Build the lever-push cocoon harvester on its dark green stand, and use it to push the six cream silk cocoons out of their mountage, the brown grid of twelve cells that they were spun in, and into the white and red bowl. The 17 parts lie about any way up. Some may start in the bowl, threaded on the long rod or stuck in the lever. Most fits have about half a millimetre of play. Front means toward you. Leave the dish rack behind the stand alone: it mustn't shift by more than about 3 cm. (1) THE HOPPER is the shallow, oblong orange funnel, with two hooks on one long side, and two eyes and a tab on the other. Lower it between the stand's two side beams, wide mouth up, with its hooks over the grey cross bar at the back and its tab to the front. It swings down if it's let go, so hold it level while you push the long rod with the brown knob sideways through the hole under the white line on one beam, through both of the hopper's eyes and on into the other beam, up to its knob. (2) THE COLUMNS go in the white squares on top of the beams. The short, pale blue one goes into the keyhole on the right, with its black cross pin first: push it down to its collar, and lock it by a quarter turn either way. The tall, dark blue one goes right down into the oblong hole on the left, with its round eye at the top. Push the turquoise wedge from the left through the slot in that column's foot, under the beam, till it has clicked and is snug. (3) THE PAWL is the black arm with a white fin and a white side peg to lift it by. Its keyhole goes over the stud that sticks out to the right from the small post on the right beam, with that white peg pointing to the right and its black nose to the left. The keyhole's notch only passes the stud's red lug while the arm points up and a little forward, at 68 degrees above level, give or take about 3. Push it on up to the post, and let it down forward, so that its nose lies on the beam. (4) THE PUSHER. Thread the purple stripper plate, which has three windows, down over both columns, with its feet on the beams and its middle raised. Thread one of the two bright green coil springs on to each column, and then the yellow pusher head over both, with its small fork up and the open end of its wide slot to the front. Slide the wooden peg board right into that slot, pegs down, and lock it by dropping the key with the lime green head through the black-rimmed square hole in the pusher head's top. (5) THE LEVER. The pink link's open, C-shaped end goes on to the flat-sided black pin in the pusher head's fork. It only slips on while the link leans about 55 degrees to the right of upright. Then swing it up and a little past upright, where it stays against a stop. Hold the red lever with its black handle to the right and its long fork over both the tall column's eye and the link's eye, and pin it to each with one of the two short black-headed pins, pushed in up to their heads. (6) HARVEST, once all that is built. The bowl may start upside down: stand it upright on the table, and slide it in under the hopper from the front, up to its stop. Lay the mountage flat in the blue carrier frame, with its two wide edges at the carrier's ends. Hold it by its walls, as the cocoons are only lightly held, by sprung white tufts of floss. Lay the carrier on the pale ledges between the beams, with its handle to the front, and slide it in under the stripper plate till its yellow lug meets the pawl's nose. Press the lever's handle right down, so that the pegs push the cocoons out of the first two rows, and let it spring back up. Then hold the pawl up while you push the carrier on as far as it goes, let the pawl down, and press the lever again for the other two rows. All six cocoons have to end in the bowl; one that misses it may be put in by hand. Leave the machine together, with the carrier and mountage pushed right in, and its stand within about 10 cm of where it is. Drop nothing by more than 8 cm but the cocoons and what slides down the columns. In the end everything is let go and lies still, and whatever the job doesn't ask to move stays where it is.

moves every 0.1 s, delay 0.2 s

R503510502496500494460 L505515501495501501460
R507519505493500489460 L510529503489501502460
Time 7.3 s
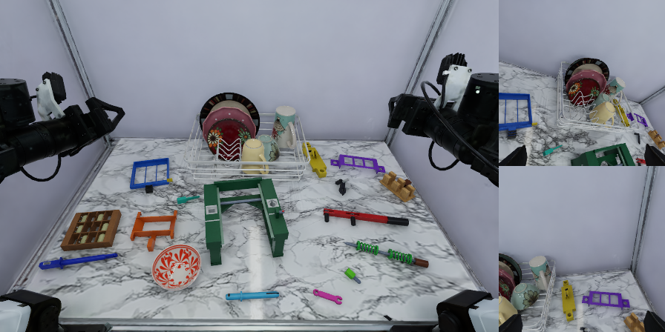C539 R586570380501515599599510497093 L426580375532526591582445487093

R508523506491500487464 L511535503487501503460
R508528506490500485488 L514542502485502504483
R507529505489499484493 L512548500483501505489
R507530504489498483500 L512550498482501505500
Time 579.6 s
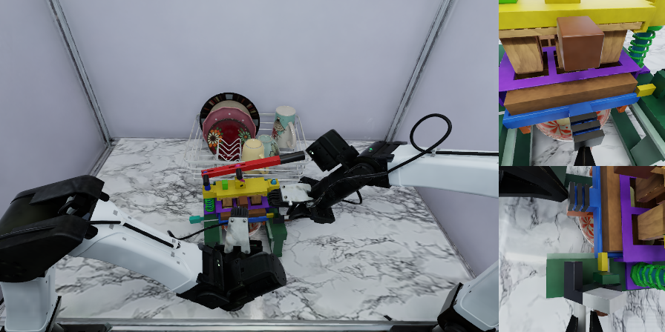C539 R527634355448584514487476596008 L499643349512534593599493490000

L500489513500500496500
L500488514500499496500
L499487513501498495500
L498487513501498495500
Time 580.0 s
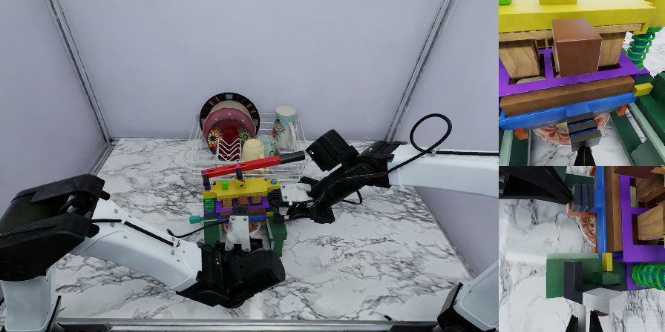C539 R527634355448584514487476596008 L499643351513534593599494488000

L497486513501497495500
L497486513501497495500
L497486513501497495500
L500500500500500500500
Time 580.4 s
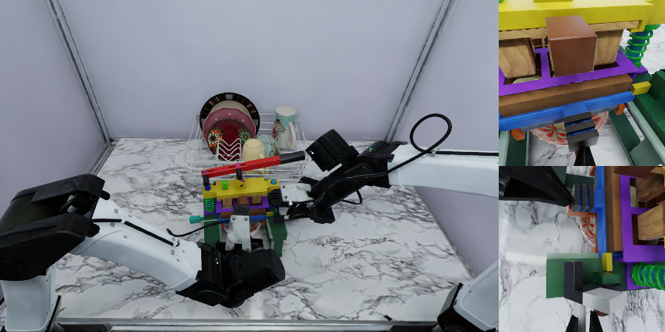C539 R527634355448584514487476596008 L500644351514535593599494487000

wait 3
R501502498507500500492 L501499493500500500500
R500504497515500501492 L503499485
R500506497522500502492 L503499479
R500507497527500502492 L505498474
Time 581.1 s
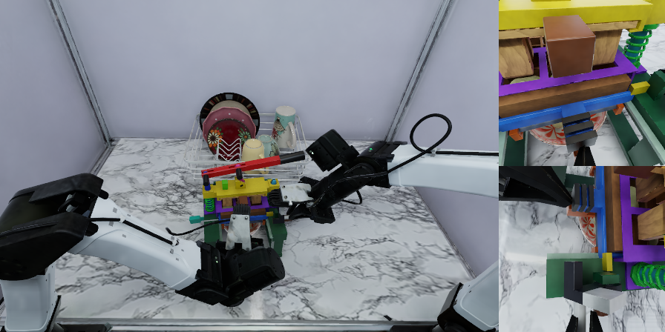C539 R527634355448584515487475596008 L500644351514536592599494487000

R500505498521501501492 L507495479
R500505499520500501492 L507494481
R500504499519500501492 L505495485
R500505499520499501492 L505496484
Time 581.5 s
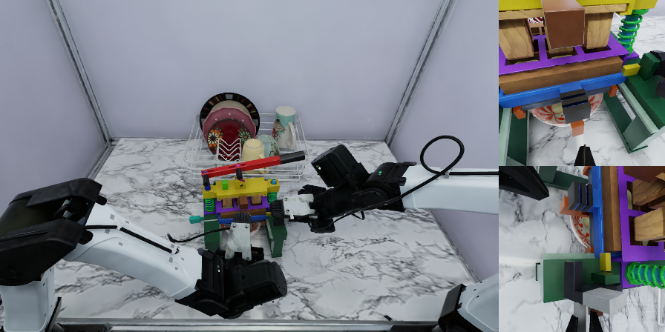C539 R527636354445578532489456589008 L500644344515538591599494486000

R500503499516499500492 L505497486
R500503499515499500492 L504497487
R500503499515500500492 L504497488
R500503499516500501492 L505496487
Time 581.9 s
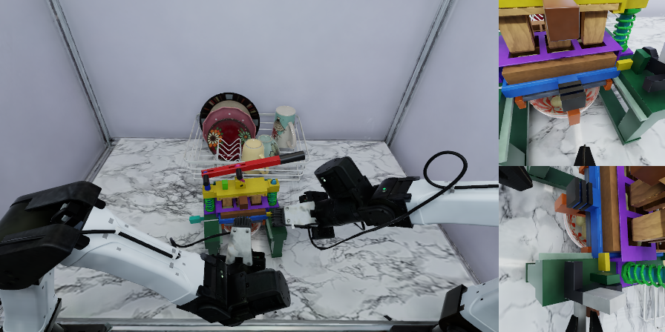C539 R527637354444573540490446583008 L500644342515538591599494487000

R500503500517500501492 L507496485
R500503500515500501492 L506497486
R500502500512500501492 L504497490
R500501500509500500492 L504497493
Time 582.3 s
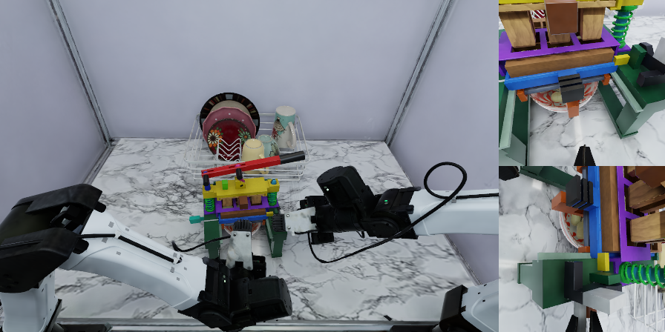C539 R527637354443568547490438578008 L501644339515538591599494487000

R500501499507500500492 L504496495
R500501499507500500492 L504496495
R500501499507500500492 L505496495
R500500500505500500492 L504496496
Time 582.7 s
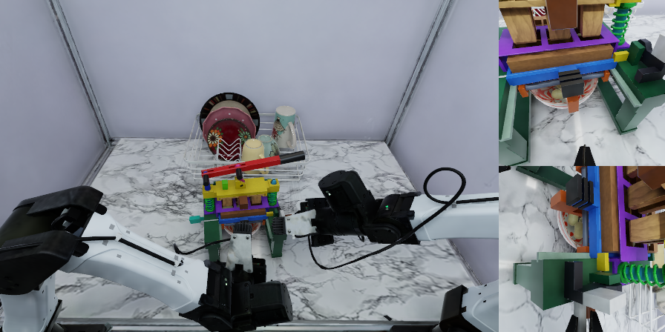C539 R527638354443565550490434575008 L500644338514538591599494487000

R500500500503500500492 L503498497
hold
hold
hold
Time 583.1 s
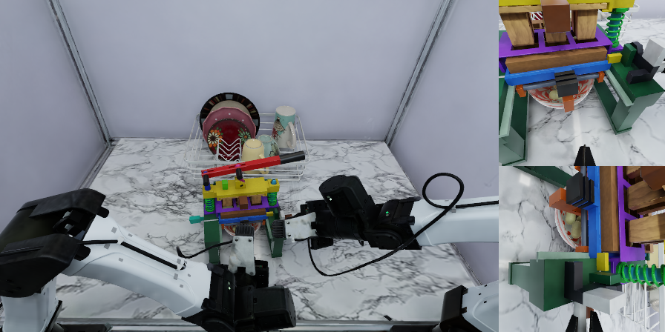C539 R527638354443563553490431572008 L502643337514536592599494487000

hold
hold
R500499499500500500516 L500500500500501500540
R500499499500500500516 L500500500500501500540
R500499499500500500514 L500500500500501500530
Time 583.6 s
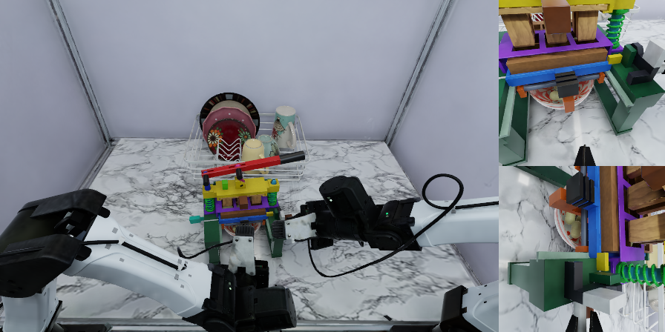C539 R527638354443563553490430571008 L502643337514535592599494487005

R497501495497497501500
R496503493496496501500
R496503493497496501500
R496503494497496501500 L498501500
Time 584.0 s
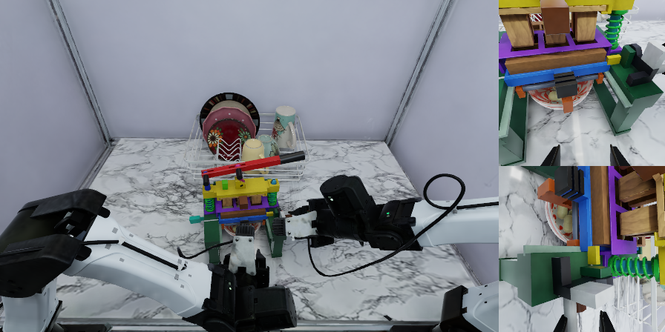C539 R528637356446561557492428569023 L502643337514535592599493487040

R497503494497497500500 L498501500
R498503496498498500500 L497501500
R504497491 L491499490497500493500
R509491486 L484498479496500486500
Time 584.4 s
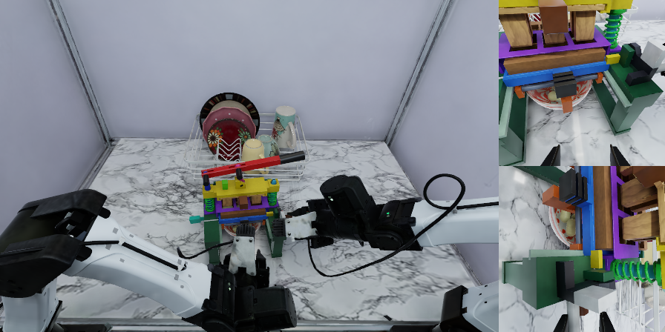C539 R527637355444562555491429570023 L502643337515535592599494487040

R518483480498499499500 L478496471493501479500
R524479476497499498500 L478492468491500474500
R525478478489497496500 L477493471490499471500
R524479482481495493500 L477497473488498471500
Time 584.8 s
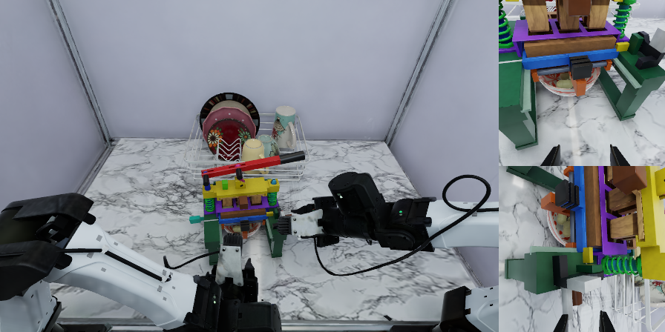C539 R530631352442559555493428569023 L496645331519536591598488485040

R517472488476494493500 L484502481490498478500
R513466490475493495500 L494502489492498485500
R508478486478492495500 L502502496493498490500
R505483485476491495500 L502503499495499494500
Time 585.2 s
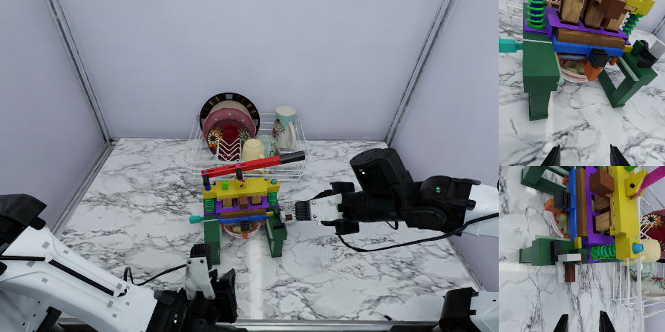C539 R535619350440565547492437577023 L489643324527536589593466485040

R503482487475492495500 L502503499495500496500
R502479491478493497500 L501503499496500497500
R498473496479493500500 L501501499496500498500
R497474497477493501500 L501500499497500498500
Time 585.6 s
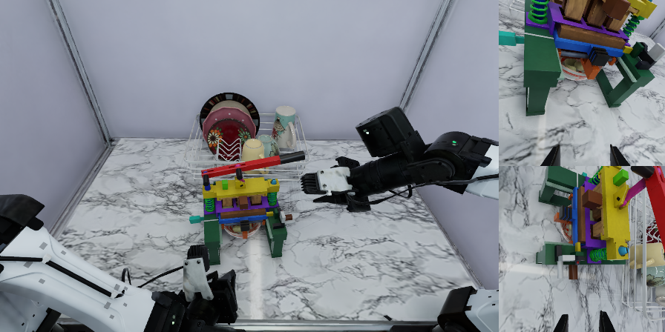C539 R536606350438573530488454588023 L489643323528537588591461487040

R496479498479494501500
R493480505478494503500
R491482508477494505500
R491485509480495505500
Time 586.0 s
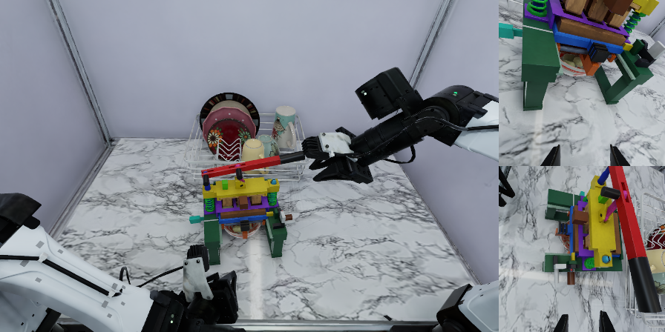C539 R535598353435574518488466593023 L490643323529539587590458488040

R490492516480495506500
R490497514481495506500
R489496518483495507500
R491500518485496507500
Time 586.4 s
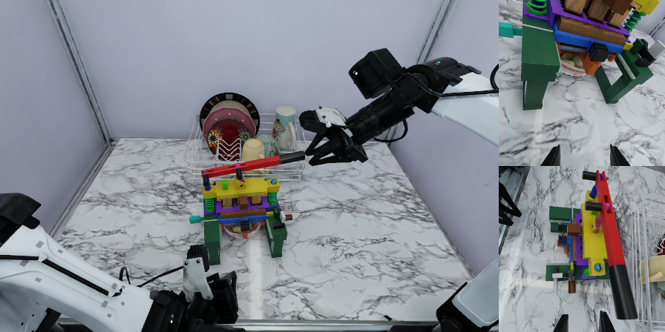C539 R532592360431572506488481597023 L490643323530539587590458488040

R493502512487496506500
R494502508489497505500
R494502507491497505500
R495502503493497504500
